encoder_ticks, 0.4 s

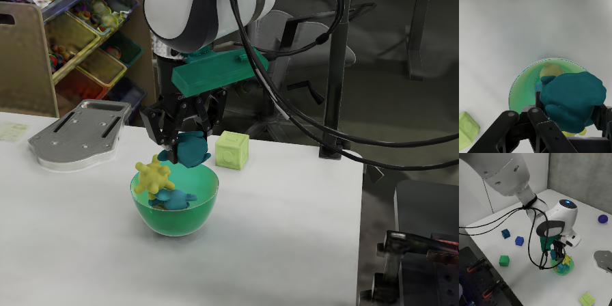R joints -16 28 -7 -122 6 149 17, 526 -224 171, 0 0 -100, 68 74 0, 51. Camera 310 526 646, 17 -84 -52, -98 -20 0
1868,2370,1968,660,2112,3749,2236,51

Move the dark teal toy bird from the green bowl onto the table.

1841,2364,1977,645,2103,3759,2178,10
